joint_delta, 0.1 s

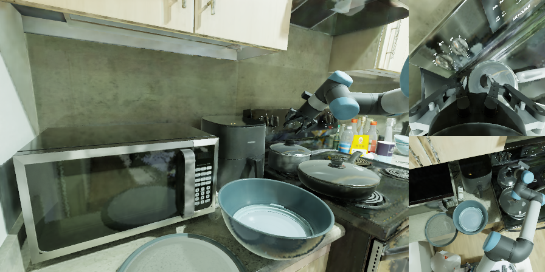R joints -215 -54 66 -136 -67 9, 821 -301 261, 65 2 -76, -45 -80 -41, 54. Camera 171 486 407, 88 -44 -21, -44 -90 3

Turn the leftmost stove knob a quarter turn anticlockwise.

R508516548286564376500
